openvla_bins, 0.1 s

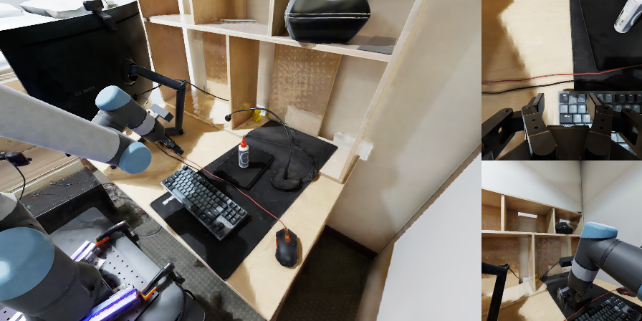R -251 -47 806, 34 42 84, 73 45 -52, 54. Camera 646, 0 -76 -66

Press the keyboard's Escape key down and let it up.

128 128 128 127 128 128 255
